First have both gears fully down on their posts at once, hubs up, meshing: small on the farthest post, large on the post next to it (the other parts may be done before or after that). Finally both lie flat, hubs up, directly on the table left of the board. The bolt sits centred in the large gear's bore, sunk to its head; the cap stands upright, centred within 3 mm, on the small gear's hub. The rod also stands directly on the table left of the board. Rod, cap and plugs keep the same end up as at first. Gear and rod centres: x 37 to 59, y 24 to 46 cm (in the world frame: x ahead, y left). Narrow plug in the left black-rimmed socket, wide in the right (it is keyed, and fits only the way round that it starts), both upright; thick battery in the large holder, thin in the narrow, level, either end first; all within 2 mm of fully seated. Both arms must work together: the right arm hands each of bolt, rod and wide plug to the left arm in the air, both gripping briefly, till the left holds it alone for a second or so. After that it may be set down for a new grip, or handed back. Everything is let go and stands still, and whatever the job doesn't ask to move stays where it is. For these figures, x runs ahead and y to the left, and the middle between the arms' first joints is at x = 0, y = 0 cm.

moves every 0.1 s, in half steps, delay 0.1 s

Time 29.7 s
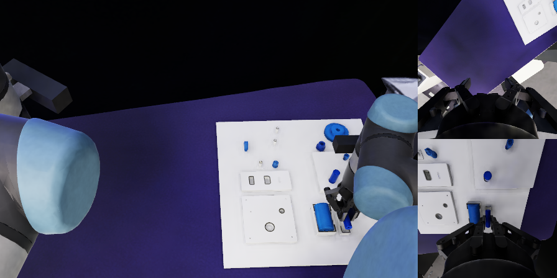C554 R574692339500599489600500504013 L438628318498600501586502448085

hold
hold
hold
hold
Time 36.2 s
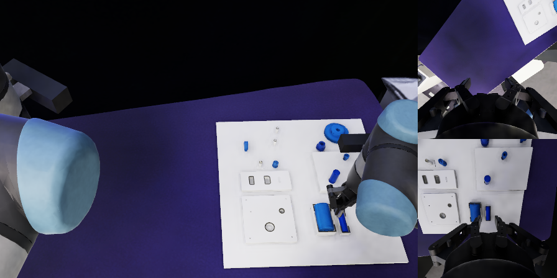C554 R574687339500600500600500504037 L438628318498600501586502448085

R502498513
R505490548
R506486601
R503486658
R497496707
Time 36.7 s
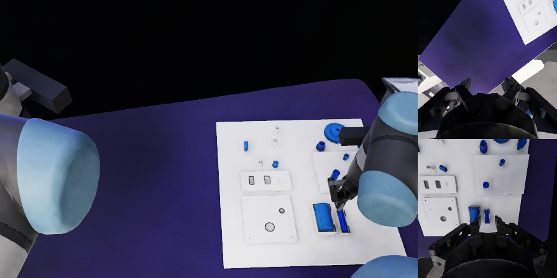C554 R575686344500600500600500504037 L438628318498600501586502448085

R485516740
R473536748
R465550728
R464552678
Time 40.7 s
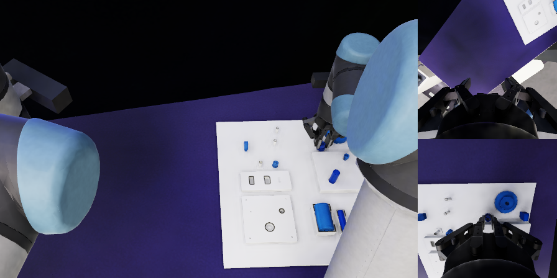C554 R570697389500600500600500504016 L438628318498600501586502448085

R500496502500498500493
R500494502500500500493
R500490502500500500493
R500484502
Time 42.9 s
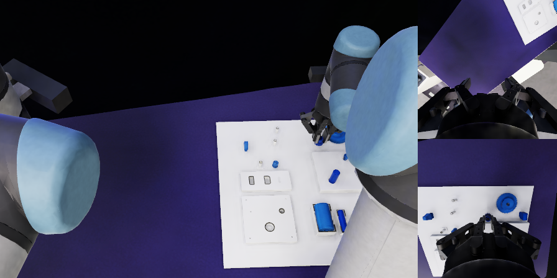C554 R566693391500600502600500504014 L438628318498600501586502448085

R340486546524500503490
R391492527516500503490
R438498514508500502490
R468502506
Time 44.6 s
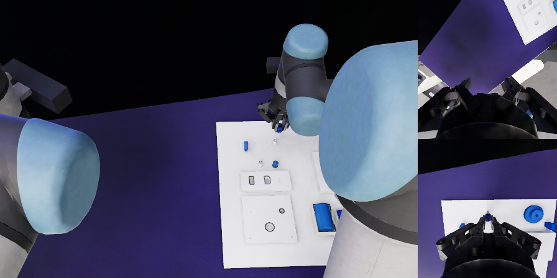C554 R544691398500599514600500504014 L438628318498600501586502448085

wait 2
R500500502
R499500504
R499500506
R498502508
R498502508
R498502510
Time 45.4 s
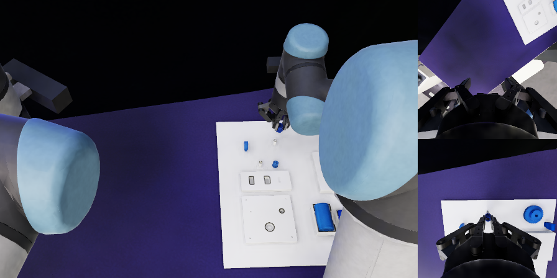C554 R544691398500599514600500504014 L438628318498600501586502448085

R498502510
R498502510
R498502510
R498502510
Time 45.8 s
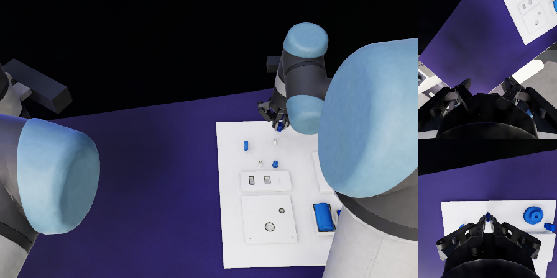C554 R544691399500599514600500504014 L438628318498600501586502448085

R498504508
R496506507
R497506505
R497506504
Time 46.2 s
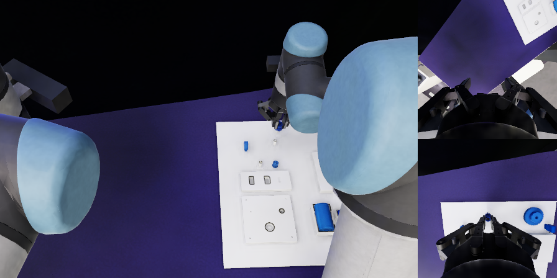C554 R544691400500599514600500504014 L438628318498600501586502448085

R497506504
R497506504
R497506504
R497506504
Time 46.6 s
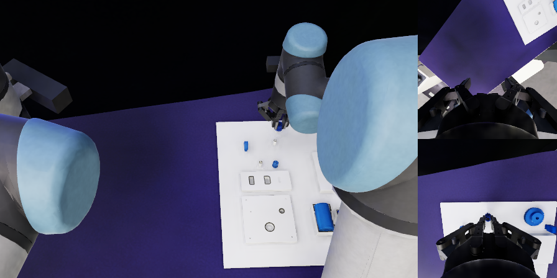C554 R544692400500599514600500504014 L438628318498600501586502448085

R497506504
R497506504
R497504504
R497504504
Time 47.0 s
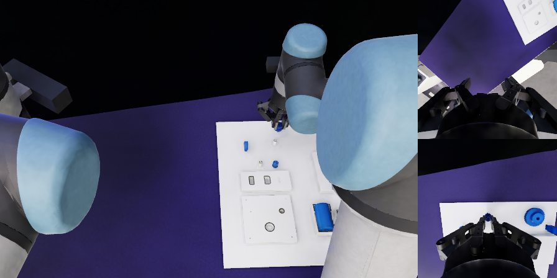C554 R544692400500599514600500504014 L438628318498600501586502448085

R497504504
R497504505494500501490
R497506505488500500490
R497506505482500500490
R497506504478500500490
R499506504480500500490
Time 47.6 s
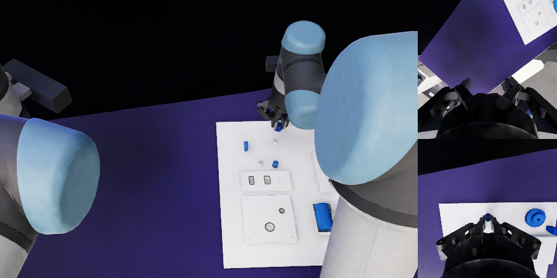C554 R544693401500600510600500504014 L438628318498600501586502448085

R500506502484500499490
R500508500486500499490
R498506500490500500490
R498506500494500499490
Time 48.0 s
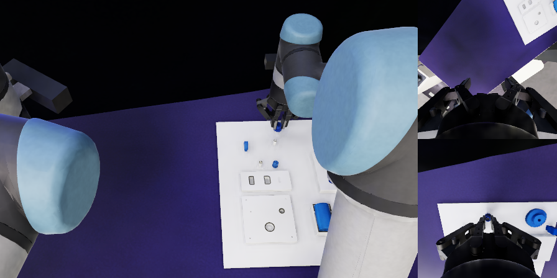C554 R544694402500600502600500504014 L438628318498600501586502448085

R498508500
R498508500
R498508500
R500508500
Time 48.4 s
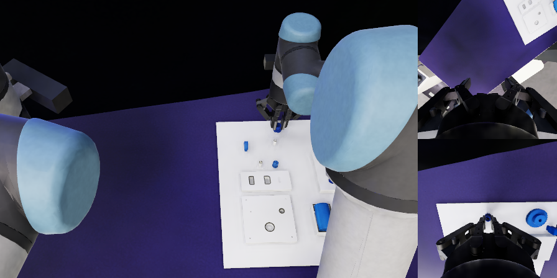C554 R544694402500600501600500504014 L438628318498600501586502448085

R500508500
R500508500
R498508498
R498508498
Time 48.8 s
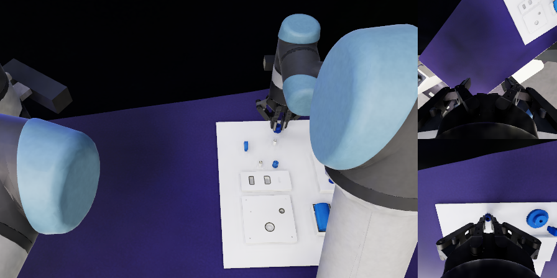C554 R544695402500600501600500504014 L438628318498600501586502448085

R498508498
R498508498
R500508498
R500508500
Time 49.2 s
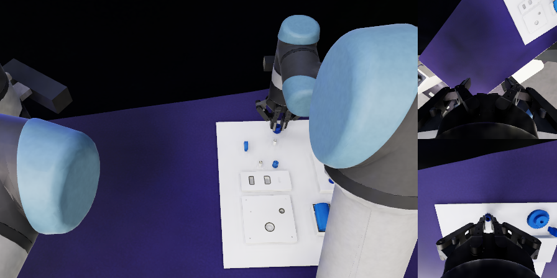C554 R544696402500600501600500504014 L438628318498600501586502448085

R500508500
R500506500
R500504500
hold
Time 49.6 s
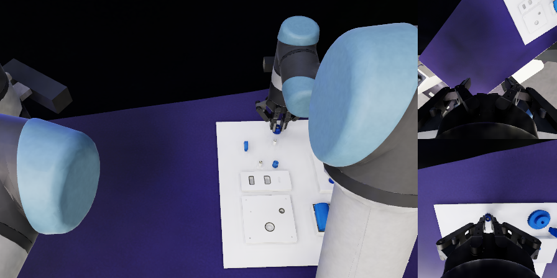C554 R544696402500600501600500504014 L438628318498600501586502448085

hold
hold
R500502500500500500514
R500500500500500500511
R500500500500500500511
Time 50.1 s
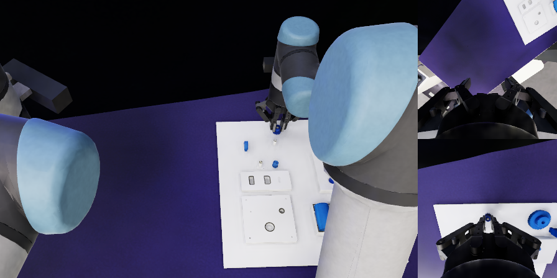C554 R544697402500600500600500504014 L438628318498600501586502448085

R500500500500500500511
R500500500500500500510
hold
hold
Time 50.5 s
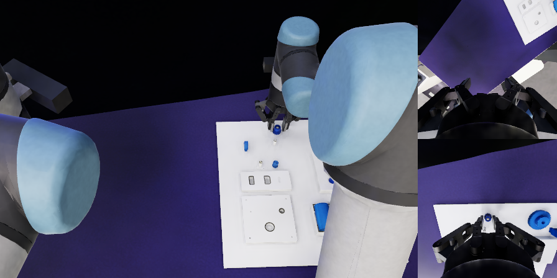C554 R544697402500600501600500504025 L438628318498600501586502448085

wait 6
R500488498
R500478498
R500474498500500500530
R500470500500500500530
R500476502500500500530
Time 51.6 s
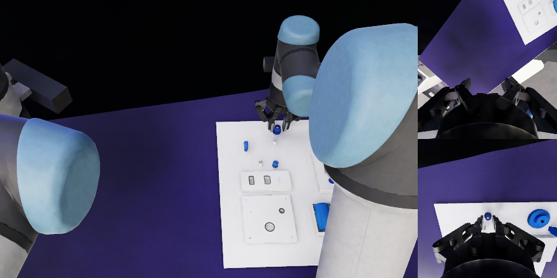C554 R544696401500600500600500504025 L438628318498600501586502448085

R499480504502500500530
R499486504502500500521
R499488504502500500507
R499490504
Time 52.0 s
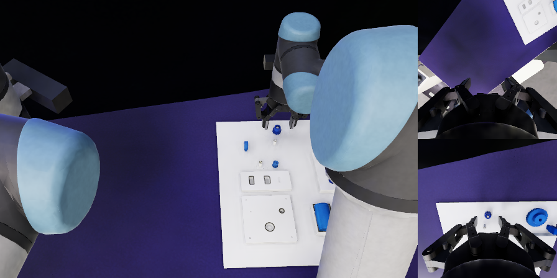C554 R544694401500600499600500504055 L438628318498600501586502448085

R499490504
R499490504
R499492504
R500496502
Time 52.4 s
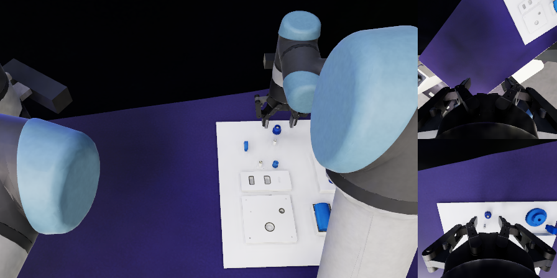C554 R544693401500600500600500504055 L438628318498600501586502448085

hold
hold
hold
R550502504
R656500507
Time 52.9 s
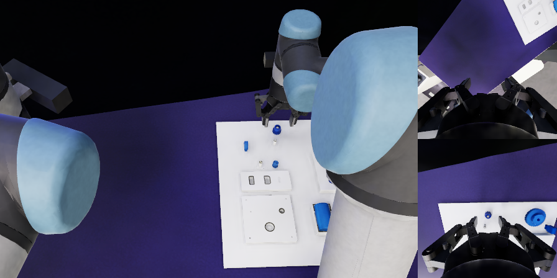C554 R544693402500600500600500504055 L438628318498600501586502448085

R760498497
R736500494
R728500482
R655502480
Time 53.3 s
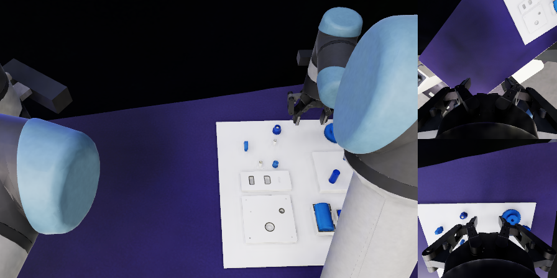C554 R567692403500600500600500504055 L438628318498600501586502448085

R597502483
R553502488
R526504491
R511504494
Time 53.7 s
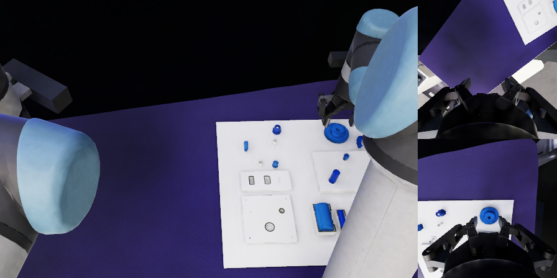C554 R581692401500600501600500504055 L438628318498600501586502448085

R505504495
R501504494
R501504496
hold
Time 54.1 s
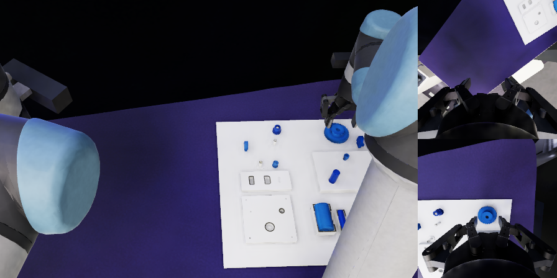C554 R583692401500600500600500504055 L438628318498600501586502448085

hold
hold
hold
R498506502500498500490
R497512504500498500490
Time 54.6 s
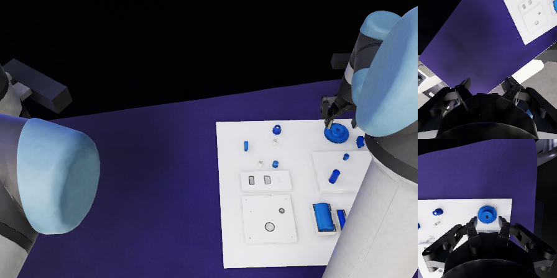C554 R583692400500600500600500504055 L438628318498600501586502448085

R495516503500498500490
R496520501
R496522501
R496522499
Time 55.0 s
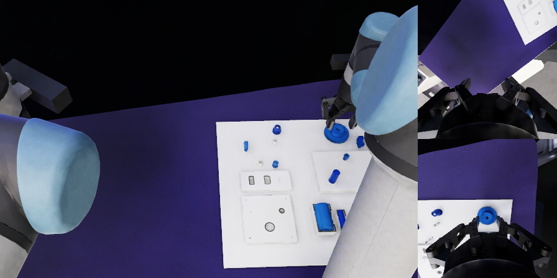C554 R583693401500600501600500504045 L438628318498600501586502448085

R496520499
R496520499
R496516499
R498516500
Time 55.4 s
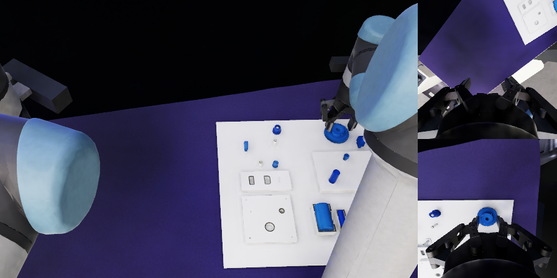C554 R583695401500600501600500504045 L438628318498600501586502448085

R498512498
R498510498
R498510498498500500490
R498508500498500500490
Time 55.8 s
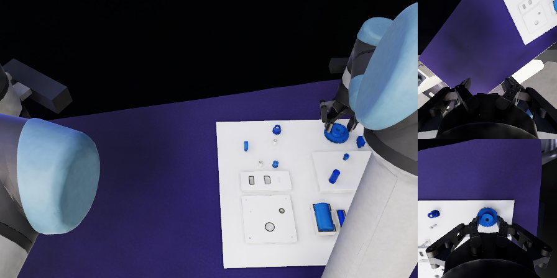C554 R583696401500600501600500504045 L438628318498600501586502448085

R498508500498500500485
R498506500498500500485
R498502500500500500486
R498498500500500500490
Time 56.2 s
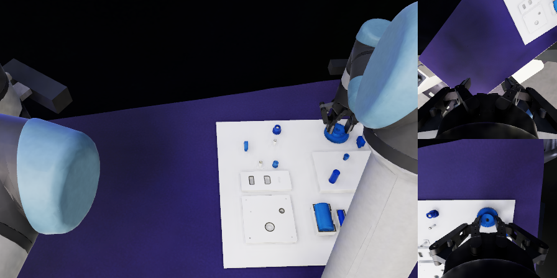C554 R582697401500600500600500504034 L438628318498600501586502448085

R500494502500500500493
R500492500500500500494
R500486500500500500494
R500482500500500500494
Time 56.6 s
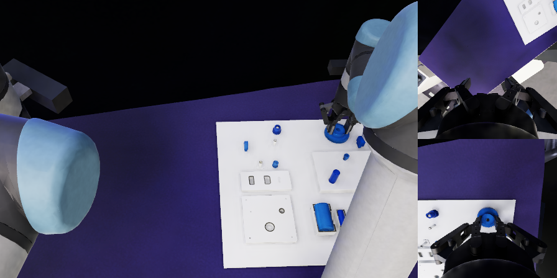C554 R582697401500600500600500504031 L438628318498600501586502448085

R500476502
R500472502
R501476504
R501480504
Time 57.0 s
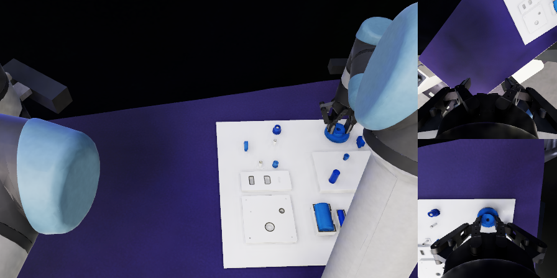C554 R582696400500600499600500504031 L438628318498600501586502448085

R501484504
R501486504
R501488504
R501488504
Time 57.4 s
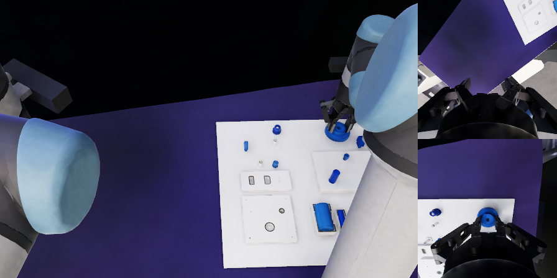C554 R582695400500600499600500504031 L438628318498600501586502448085

R502492502
R502496502
hold
hold
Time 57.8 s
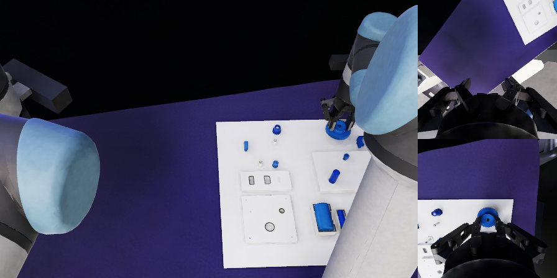C554 R582694401500600500600500504031 L438628318498600501586502448085

hold
R448498494504500499490
R334488475516500499490
R228478442526500501490
R251480442524500501490
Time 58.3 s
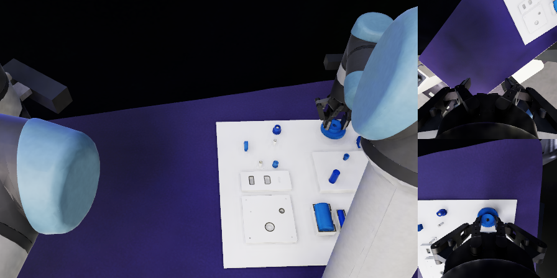C554 R575693400501600502600499504031 L438628318498600501586502448085

R261480430524500505490
R338488443516500503490
R398494459509500504490
R444498473
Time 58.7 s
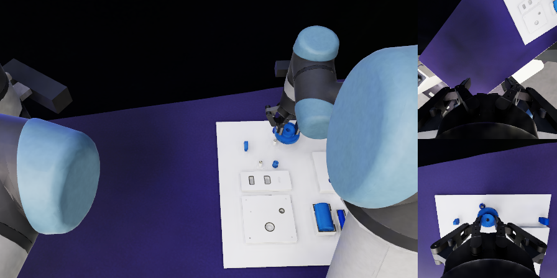C554 R547690394500599512600499504031 L438628318498600501586502448085

R473502484
R486502489
R493504493
R497504493
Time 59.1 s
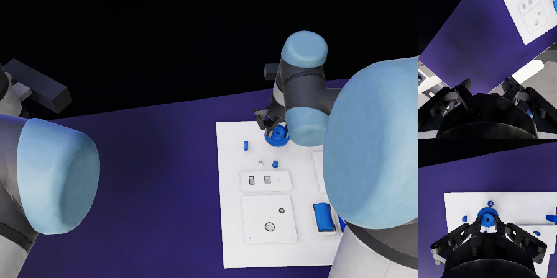C554 R542689392499599514600500504031 L438628318498600501586502448085

R499504496
hold
hold
hold
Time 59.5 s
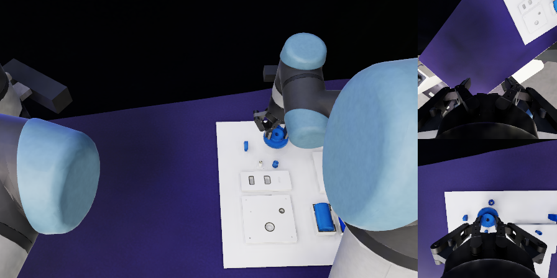C554 R542690391499599514600500504031 L438628318498600501586502448085

hold
hold
hold
hold
hold
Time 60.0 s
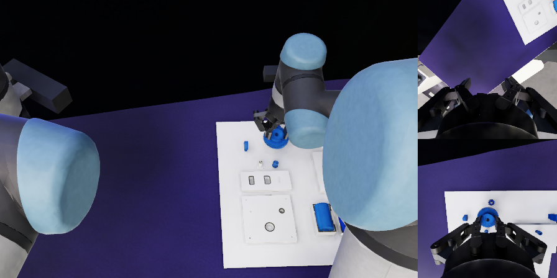C554 R542690391499599514600500504031 L438628318498600501586502448085

hold
hold
hold
hold
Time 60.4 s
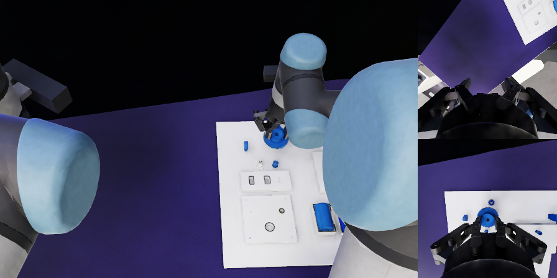C554 R542690391499599514600500504031 L438628318498600501586502448085

hold
R500504502
R500506502500498498490
R500508502
R500508502
R500508502498496498490
R498508500
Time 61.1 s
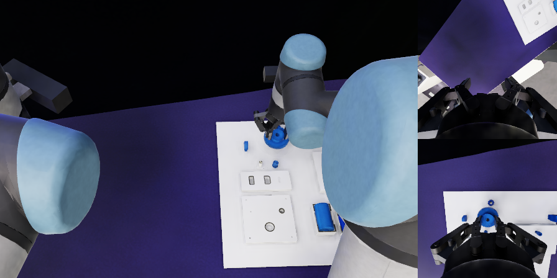C554 R542691391500599514600500505031 L438628318498600501586502448085

R498508500
R498508500
R496508499
R496506499
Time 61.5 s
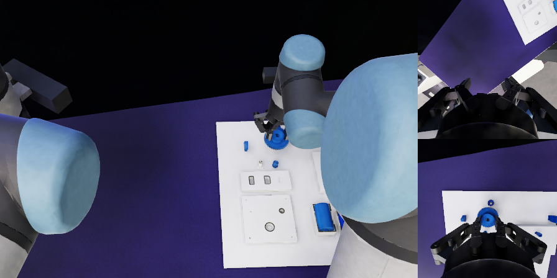C554 R542692391500599513600499506031 L438628318498600501586502448085

R496506501
R496506501
R498506502
R498504502
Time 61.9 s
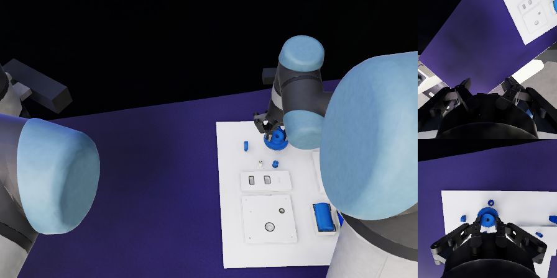C554 R542692391500599513600499506031 L438628318498600501586502448085

R498504500
R498504502
R498504502
R498504502
R498504502
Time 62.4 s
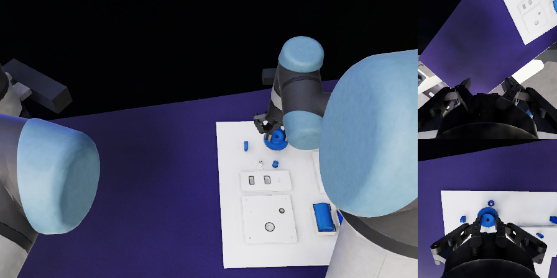C554 R542693392500599513600499506031 L438628318498600501586502448085

R498504502494498501490
R498504502488498500490
R500504502482500500490
R500504502478500500490
